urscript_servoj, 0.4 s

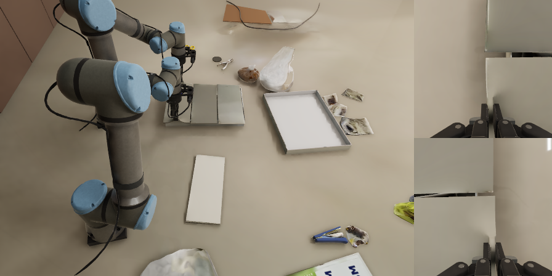R joints -23 -108 -109 -52 92 80, 334 147 82, 0 0 -100, -23 -97 0, 9. L joints -53 -92 -129 -50 92 50, 404 451 85, 0 0 -100, -22 -97 0, 9. Camera 280 -787 977, 15 64 -75, 98 -22 0
servoj([-0.4084, -1.8895, -1.9006, -0.9147, 1.5986, 1.3947]) # right
rq_move(228) # right
servoj([-0.9235, -1.6013, -2.2452, -0.8693, 1.6003, 0.8735]) # left
rq_move(229) # left

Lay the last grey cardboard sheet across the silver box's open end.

servoj([-0.4053, -1.8995, -1.9057, -0.9009, 1.5986, 1.3977]) # right
rq_move(255) # right
servoj([-0.9231, -1.6117, -2.2524, -0.8532, 1.5980, 0.8748]) # left
rq_move(255) # left
